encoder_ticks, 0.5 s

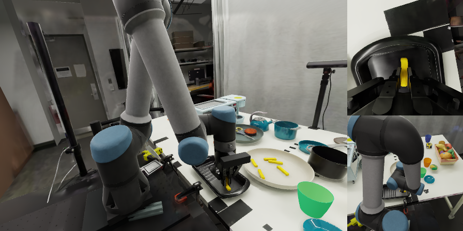R joints -218 -70 146 -166 -90 71, 351 -103 34, 0 -1 -100, -95 31 0, 10. Camera 9 -432 478, 41 86 -30, 87 -47 -14
-428,1250,3707,163,1023,2851,10

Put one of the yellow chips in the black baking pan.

-429,1240,3710,170,1023,2850,30
